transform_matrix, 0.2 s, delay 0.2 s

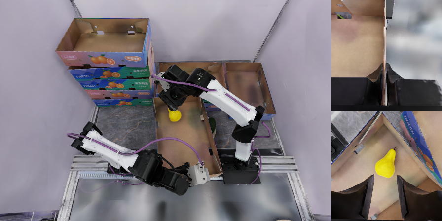R 227 39 292, 31 41 -86, 80 -60 0, 47. L -91 -20 233, 9 -74 -66, -99 -12 -1, 4. Camera -180 47 955, 49 3 -87, -1 -100 -5
right matrix: 0.513 0.801 0.308 0.227 0.690 -0.598 0.407 0.039 0.511 0.004 -0.860 0.292; gripper: 0.047
left matrix: 0.071 -0.993 0.095 -0.091 -0.658 -0.118 -0.743 -0.020 0.749 -0.010 -0.662 0.233; gripper: 0.004

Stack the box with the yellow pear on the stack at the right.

right matrix: 0.572 0.632 0.522 0.216 0.526 -0.771 0.358 0.057 0.629 0.070 -0.774 0.309; gripper: 0.046
left gripper: 0.000
